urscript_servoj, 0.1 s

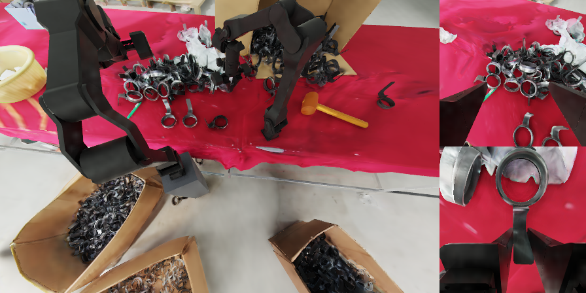R joints 15 100 71 -62 0 14, 292 -151 67, -2 -1 -100, 2 -100 1, 17. L joints 0 71 73 -44 1 1, 354 229 270, 75 -1 -66, -1 -100 0, 86. Camera -187 109 546, 37 -16 -92, -39 -92 0
servoj([0.2657, 1.7426, 1.2372, -1.0868, 0.0060, 0.2453]) # right
rq_move(206) # right
servoj([0.0070, 1.2335, 1.2824, -0.7744, 0.0155, 0.0116]) # left
rq_move(0) # left

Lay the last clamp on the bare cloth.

servoj([0.3185, 1.5902, 1.1518, -1.1604, 0.0044, 0.2988]) # right
rq_move(255) # right
